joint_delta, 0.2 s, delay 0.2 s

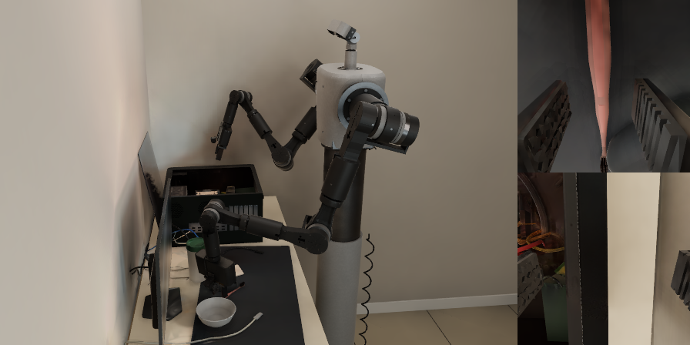R joints 131 -105 -54 -110 -29 118 -46, 479 -425 271, 30 1 -95, 2 -100 -1, 80. L joints -106 -93 108 -84 -9 104 -65, 499 344 35, -10 -10 -99, 70 -71 0, 36. Camera 513 1776 982, -9 -93 -34, -99 10 0

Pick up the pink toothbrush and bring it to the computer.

R502499498501498500502500 L500505515501495495486500
